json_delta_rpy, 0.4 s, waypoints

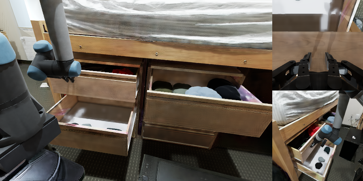R 487 312 -528, 50 11 -86, -21 98 0, 31. Camera -135 -374 -128, 83 28 -49, 34 -94 4

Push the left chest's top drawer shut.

{"arm": {"position": {"x": 25.0, "y": 5.5, "z": -1.0}, "rotation": {"roll": 0.6, "pitch": -1.6, "yaw": 0.0}}}
